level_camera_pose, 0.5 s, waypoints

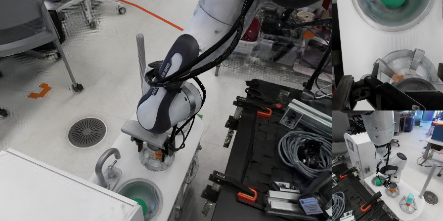R -48 753 458, -10 97 -24, -90 2 43, 87. Camera 813, 0 75 66, 100 0 0
R488688364490597476410502543087

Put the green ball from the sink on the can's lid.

R481691337491598481410500544080
